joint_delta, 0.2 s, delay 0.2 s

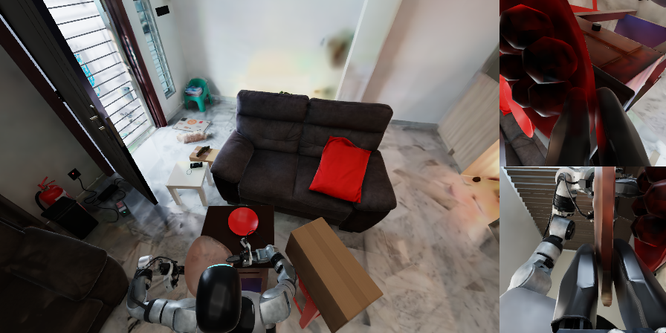R joints -35 -27 37 28 93 64 53, 219 24 873, -8 99 12, 8 12 -99, 11. L joints -35 82 -39 21 91 -79 41, 210 214 816, 9 -70 -71, -9 70 -71, 7. Camera -117 -65 1808, 70 -4 -71, -8 -100 -2

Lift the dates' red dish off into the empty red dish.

R503501502496492494504489 L497502499499504498506493
